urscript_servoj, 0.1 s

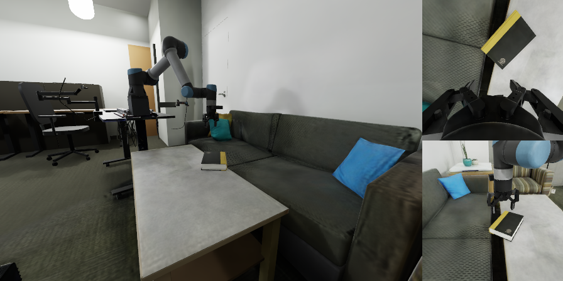R joints -159 -27 86 -149 -92 18, 590 357 240, 1 -3 -100, 5 -100 3, 85. Camera 1516 -378 422, -76 60 -24, 62 78 0
servoj([-2.7813, -0.4698, 1.5060, -2.6044, -1.6066, 0.3122])
rq_move(0)

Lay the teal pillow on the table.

servoj([-2.5608, -0.4503, 1.4064, -2.5084, -1.6928, 0.2331])
